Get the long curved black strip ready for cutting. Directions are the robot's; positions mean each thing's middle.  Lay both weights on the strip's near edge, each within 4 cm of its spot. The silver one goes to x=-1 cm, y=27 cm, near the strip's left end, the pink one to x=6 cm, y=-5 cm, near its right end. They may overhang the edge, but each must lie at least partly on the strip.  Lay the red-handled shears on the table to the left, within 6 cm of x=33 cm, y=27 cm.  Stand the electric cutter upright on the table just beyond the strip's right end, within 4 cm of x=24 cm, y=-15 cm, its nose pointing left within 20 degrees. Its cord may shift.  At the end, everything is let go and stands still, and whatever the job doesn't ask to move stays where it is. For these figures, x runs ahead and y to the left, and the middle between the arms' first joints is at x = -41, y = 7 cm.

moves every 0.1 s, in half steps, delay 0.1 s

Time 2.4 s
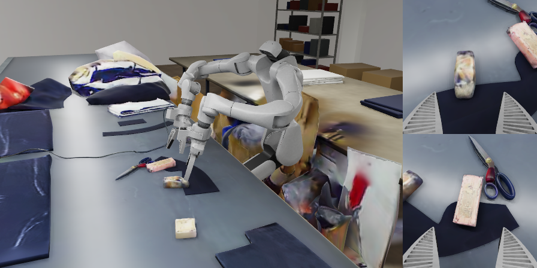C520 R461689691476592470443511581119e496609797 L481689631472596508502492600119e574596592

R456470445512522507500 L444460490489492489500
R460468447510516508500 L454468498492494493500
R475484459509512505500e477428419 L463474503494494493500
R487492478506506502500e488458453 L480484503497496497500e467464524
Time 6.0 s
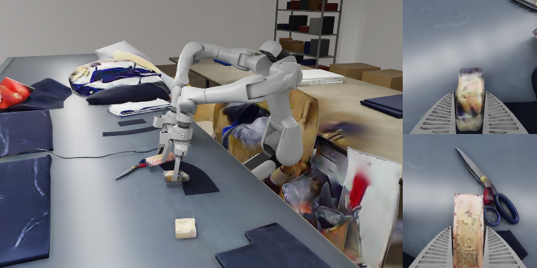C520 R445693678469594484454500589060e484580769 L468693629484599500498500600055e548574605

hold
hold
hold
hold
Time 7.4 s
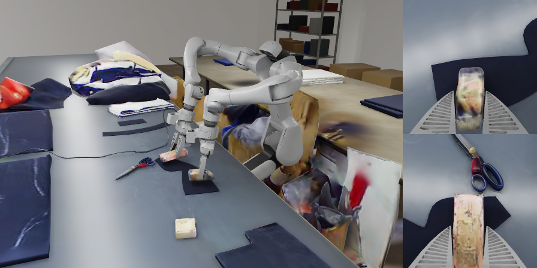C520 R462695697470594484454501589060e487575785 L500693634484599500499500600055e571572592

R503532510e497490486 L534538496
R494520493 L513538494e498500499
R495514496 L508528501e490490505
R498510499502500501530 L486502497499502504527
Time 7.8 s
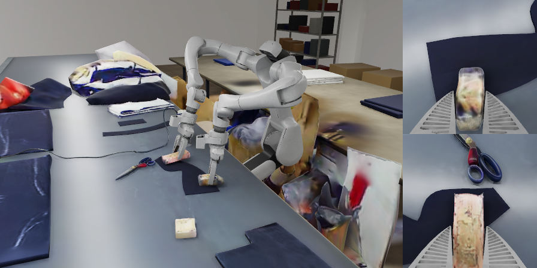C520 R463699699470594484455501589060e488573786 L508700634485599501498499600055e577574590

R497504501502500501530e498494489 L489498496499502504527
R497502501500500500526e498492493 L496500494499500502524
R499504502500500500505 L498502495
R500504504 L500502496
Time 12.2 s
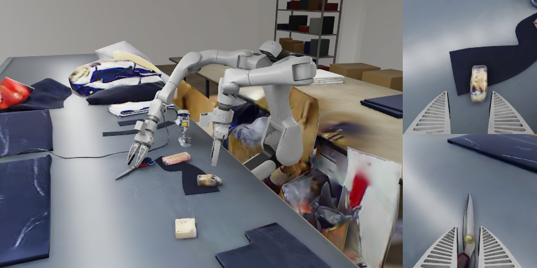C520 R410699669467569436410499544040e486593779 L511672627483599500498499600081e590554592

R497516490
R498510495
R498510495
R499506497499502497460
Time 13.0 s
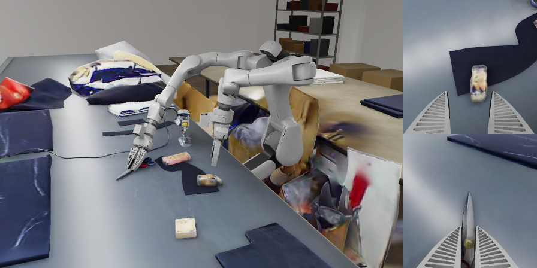C520 R409702666468569435410500544024e486597775 L511672627483599500498499600081e590554592

hold
hold
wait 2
R500490500
R500478500
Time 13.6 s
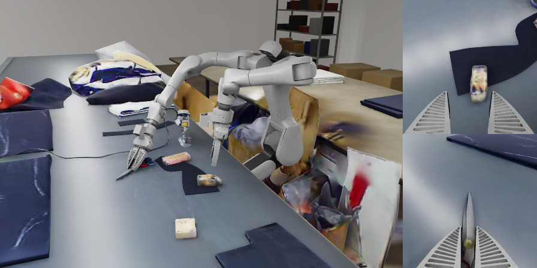C520 R409702666468569435411500545024e486597775 L511672627483599500498499600081e590554592

R504474482
R510476463500504500490
R521472439500508500490
R526464424500508500490
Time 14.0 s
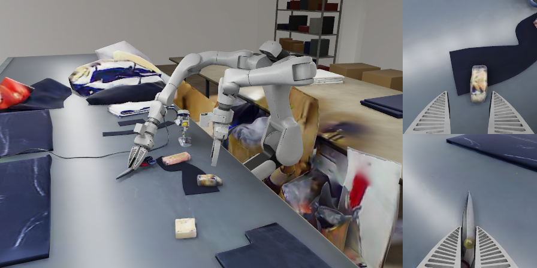C520 R411699662466569437412500547024e485594774 L511672627483599500498499600081e590554592

R529466428500506500490
R526470435500504500490e499504470
R518478451e500508478
R515494471502502501490
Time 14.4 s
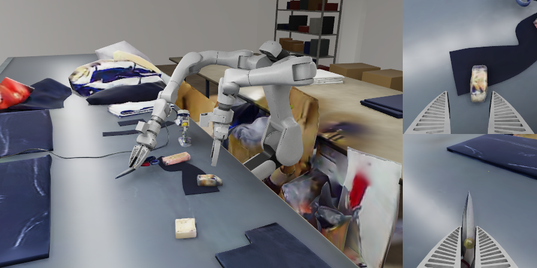C520 R415692648463569438414501552024e485593768 L511672627483599500498499600081e590554592

R507500488
R506494489
R501496496
R501496498
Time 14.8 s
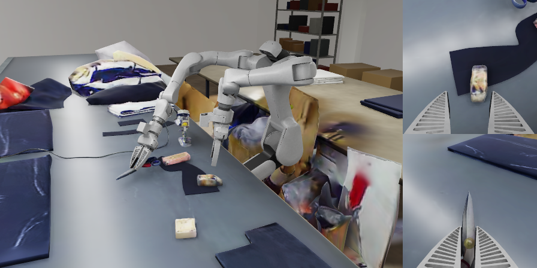C520 R417692646462569439415500552024e485593766 L511672627483599500498499600081e590554592

hold
R501498498
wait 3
R505500481
R513502460500504500490
R524506430497506501490
R534510410497508501490
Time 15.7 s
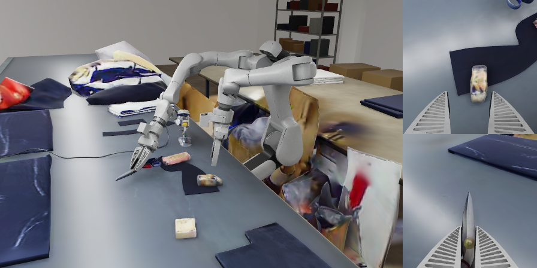C520 R418691640461569439416500554024e485595761 L511672627483599500498499600081e590554592

R540510393497508501490
R543510386497508501490e533556406
R545514386499508502490e545562402
R547526398502508501490
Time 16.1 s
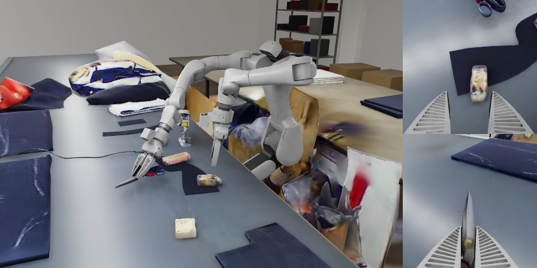C520 R424691619455567441420500560024e490602745 L511672627483599500498499600081e590554592

R538534422
R531538441498502499490
R517538472
R512534490
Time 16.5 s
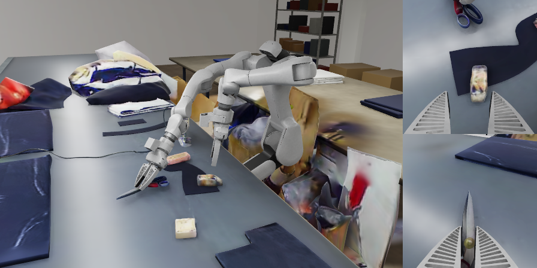C520 R430697605453567442423500563024e500611729 L511672627483599500498499600081e590554592

R501522498
R498514499
R498506499501500503520
R497502501501500503520
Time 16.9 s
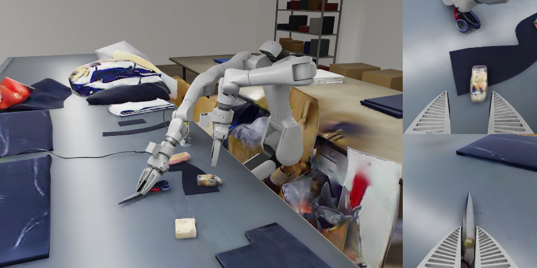C520 R431700604453567442423501564025e503615727 L511672627483599500498499600081e590554592

R497502501501498503518
R497502501
R497502501
R497502503
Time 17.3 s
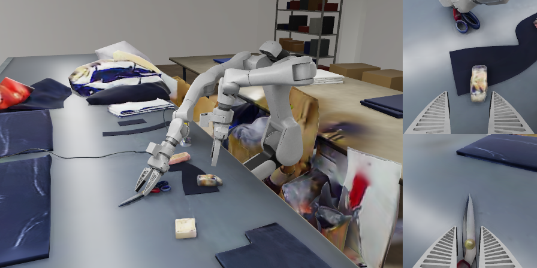C520 R431701604453567442423501563042e503615727 L511672627483599500498499600081e590554592

hold
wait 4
R505478508 L496496516499504502500
R511456515 L493494529500508504500
R504420534498504499500 L489488552503514510500
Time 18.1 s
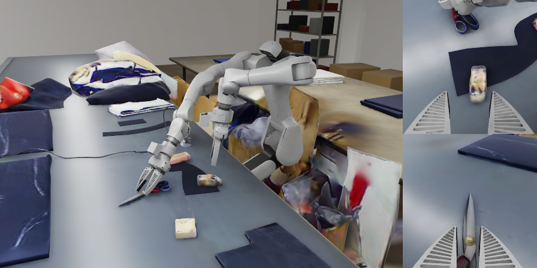C520 R432699605453567443422499562042e500612730 L511672629482598501499499600081e589554592

R503398550496506499500 L486484565503516514500e504480506
R478400577497512501500 L486482582504520517500e504478508
R455412596497516503500e460466596 L477470590505522521500
R444426603497518503500e472484598 L480476593506522519500
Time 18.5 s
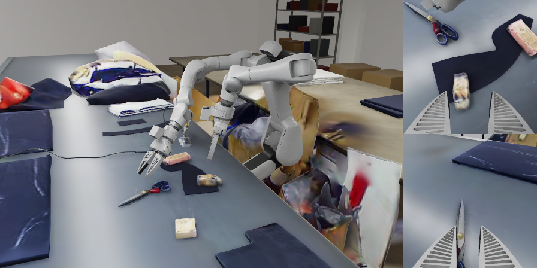C520 R431682617450566444425499566042e489601745 L508669643472596506512497599081e589551593

R440448614499518502500 L484480594506522517500
R442452615499518502500 L486484595504524517500
R438440609497520501500 L487484598504524517500
R438438609496520500500 L489488598504522517500
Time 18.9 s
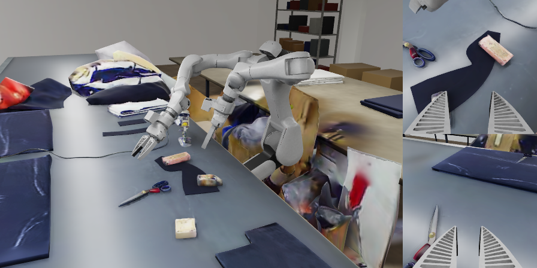C520 R421671639442565450434499575042e485597763 L503664661461591514528497596081e587550594

R438438609497520503500e504494581 L489490598506522517500
R440442610497520503500e509498578 L489490598507522515505
R444460616499518502500 L489490598505522515505
R441458617499518502500 L489494598504522517506
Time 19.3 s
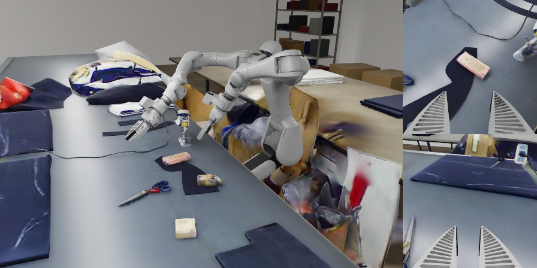C520 R409660661435563457444500583042e486594779 L498660681452584524542498591083e578549596

R440448614499518504500 L490496601504522517500e436518517
R440450614497518503500 L493498600505522515505
R440452614496518505500e523502560 L495504599506522513500
R442454615498518506500e524506556 L493500600505522515506
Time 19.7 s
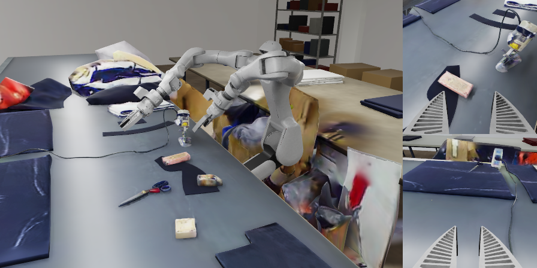C520 R396651684428560464455499589042e490591792 L494658700446576535556502583089e566551601

R444468620500518504500 L489500598503522514505
R443466618499518504500 L490502596503520514507
R440458614498518506500 L488502596505520515506e433540537
R437458617497518507500 L489502598505520515508e437546538
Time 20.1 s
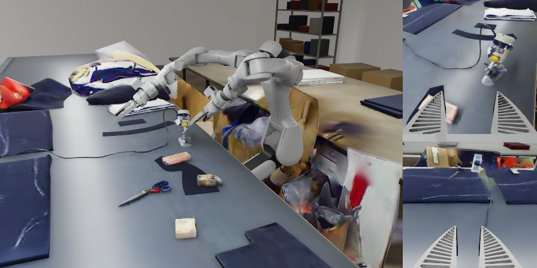C520 R385644707423558473466499594042e495592802 L491656720443568546567507573097e552554609

R437460617497518507500 L488508596504518512506
R439460618499518508500 L489508598504520512508
R439460618499516508500e521514525 L489506598505520515506
R439462618497516507500e518516522 L490506596505520515509e454550549
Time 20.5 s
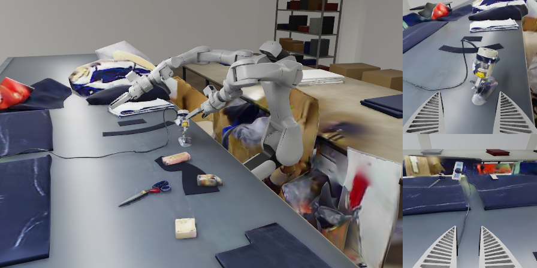C520 R373635730417552482478499598042e499591809 L486656739442560555576514564106e540562618

R447492625499518502500 L490506596504518512507e459552547
R449484613499516504500 L493512581503516510507
R449472603500514506500 L496512569503514510505
R463476576500512504500 L497508548502510507500
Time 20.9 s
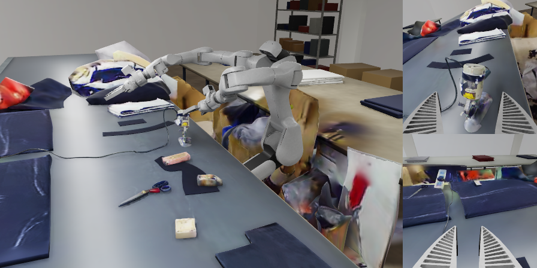C520 R361631753413549490489500599042e502593812 L483656757444552564581520555116e533569627

R475480550499508504500 L500506534501506503500
R486486525 L500504517
R494490511 L502500507
R497492503
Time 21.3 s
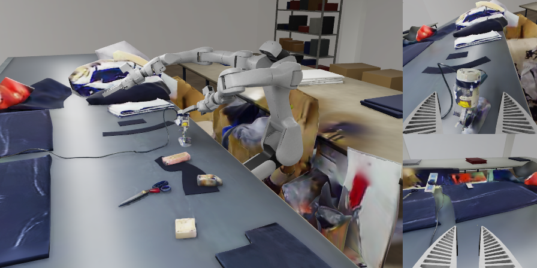C520 R357629761412547494493500600042e502593813 L483657763445551566583522552117e530572631

R497492501
R497492501
R497494501
R499496502
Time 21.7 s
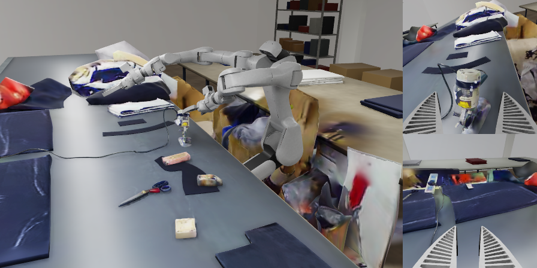C520 R357629761412547494493500600042e502593813 L483657763445551566583522552117e530572631

hold
Re499508497
Re499508497
R505520504
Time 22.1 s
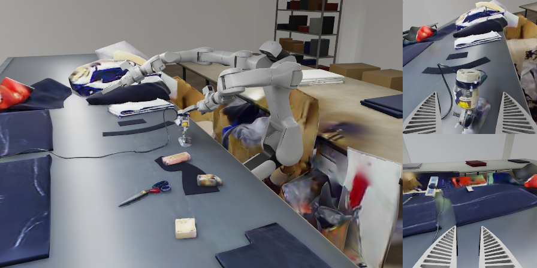C520 R356626761411546494493501600042e502593813 L483657763445551566583522552117e530572631

R502508501
hold
hold
hold
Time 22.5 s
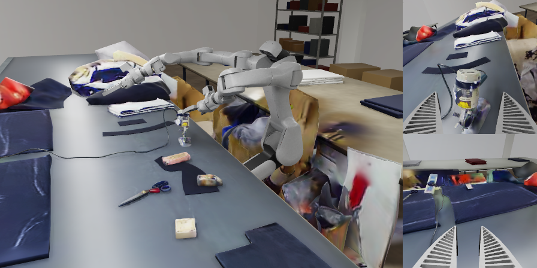C520 R357628762412547494493500600042e502593813 L483657763445551567583522552117e530572631

hold
L486510514
L472518528500502500500
L456530548500504500494
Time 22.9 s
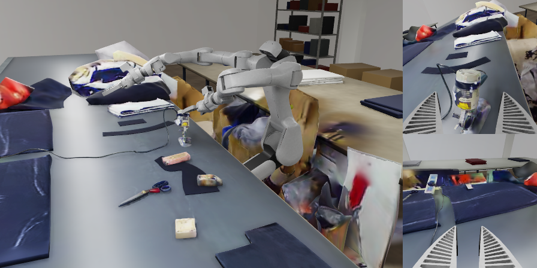C520 R357628762412547494493500600042e502593813 L481658765446551567583521552117e529573634

L447536561500504500494
L452538559
L461536552e487550546
L475526538e493542531
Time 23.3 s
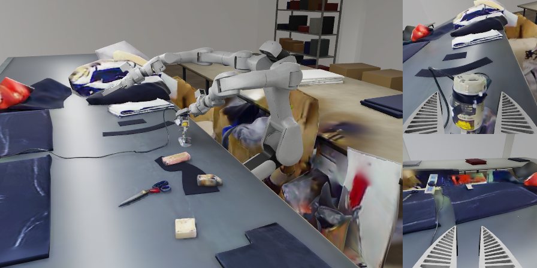C520 R357628761412547494493500600042e502593813 L471665776447550568584521550111e526578643

L485528522
L492514510499500502460
L497506501499500502460
L499504497498498499460
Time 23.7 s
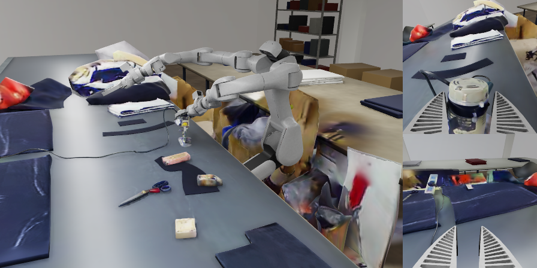C520 R357628761412547494493500600042e502593813 L468668780447550568584521550085e525584648

L501506498498500499460
L503506499498500499460
L501504498500500500460
L501482498
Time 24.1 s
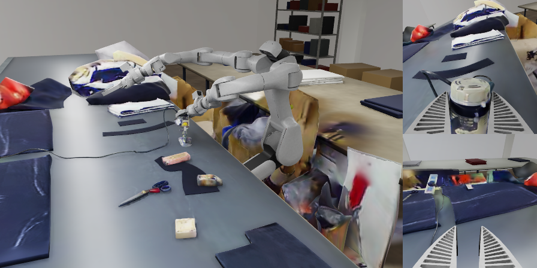C520 R357628761412547494493500600042e502593813 L468668780446550568584522550079e525583648

L501460496
L498446499
L490434503
L489452502501498503460
